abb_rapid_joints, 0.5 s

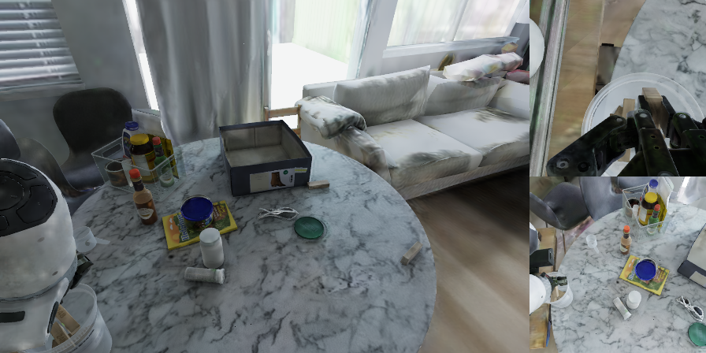R joints -18 -27 -23 -166 13 120 38, 229 -89 147, -6 50 -87, 100 8 -2, 14. Camera 237 -516 577, 66 47 -58, 58 -81 0
MoveAbsJ [-18.2,-27.2,-23.4,-166.1,13.2,120.3,38.3], vmax, fine, tool0;
g_MoveTo 14.5;

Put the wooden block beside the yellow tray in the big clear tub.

MoveAbsJ [-18.1,-26.3,-23.6,-165.8,13.6,120.5,36.2], vmax, fine, tool0;
g_MoveTo 29.5;
